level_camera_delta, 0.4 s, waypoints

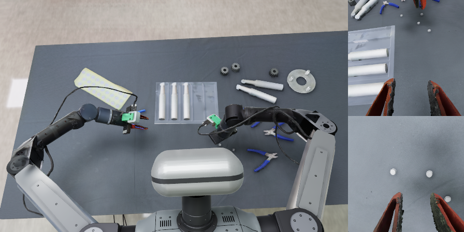R 170 1073 345, -11 99 -6, 85 13 52, 27. L -137 1001 396, 85 52 1, -10 18 -98, 31. Camera 1165, -2 92 39, 100 2 0

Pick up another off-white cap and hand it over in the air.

R465532476503558487499 L526485471482490446501
